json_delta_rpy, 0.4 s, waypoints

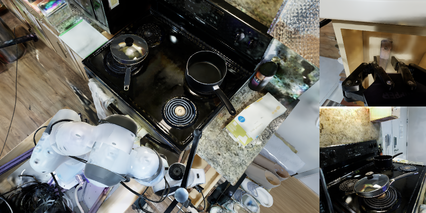R 305 -497 -100, 19 -25 -95, -1 97 -26, 44. Camera 73 -473 1190, 31 28 -91, 68 -73 0

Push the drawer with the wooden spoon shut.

{"arm": {"position": {"x": -32.8, "y": 8.9, "z": 95.7}, "rotation": {"roll": -1.2, "pitch": -1.6, "yaw": 0.0}}}
